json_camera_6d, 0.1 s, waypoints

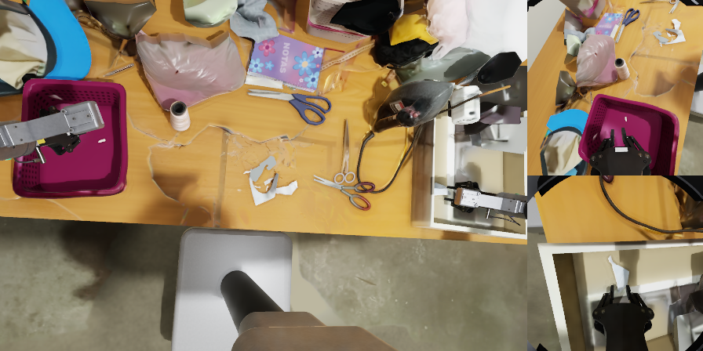R 563 55 970, -34 -11 93, 20 -98 -4, 28. L -384 -99 664, 9 -26 96, 26 94 23, 17. Camera 862, 22 -12 -97
{"right": {"position": [0.563, 0.055, 0.970], "rotation": [-0.918, -0.177, -0.355, 0.204, -0.978, -0.040], "gripper": 0.028}, "left": {"position": [-0.384, -0.099, 0.664], "rotation": [0.960, -0.234, -0.151, 0.264, 0.937, 0.228], "gripper": 0.017}}

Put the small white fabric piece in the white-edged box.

{"right": {"position": [0.560, 0.051, 0.939], "rotation": [-0.921, -0.172, -0.349, 0.198, -0.979, -0.039], "gripper": 0.028}, "left": {"position": [-0.385, -0.099, 0.664], "rotation": [0.959, -0.238, -0.153, 0.268, 0.938, 0.219], "gripper": 0.017}}
